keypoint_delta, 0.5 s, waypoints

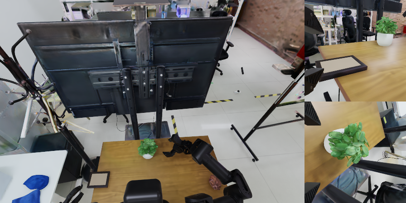R 96 1058 546, -63 70 34, 44 -4 90, 108. L -501 1146 266, 47 31 83, -11 95 -29, 72. Camera 1243, 0 71 70, 100 0 0

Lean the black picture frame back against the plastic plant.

R500500500500500500500500500 L492596496497486511498492498
